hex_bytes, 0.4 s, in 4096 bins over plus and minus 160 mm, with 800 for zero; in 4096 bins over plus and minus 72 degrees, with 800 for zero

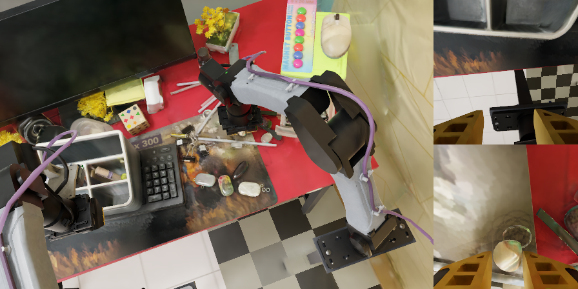R -29 848 364, 0 100 -1, 99 0 13, 20. L -335 666 101, 0 100 -1, 97 0 23, 36. Camera 865, -10 93 36, 99 11 0

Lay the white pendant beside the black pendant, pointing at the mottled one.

4E154C74F82A81170EFFF8008008008008008009B3
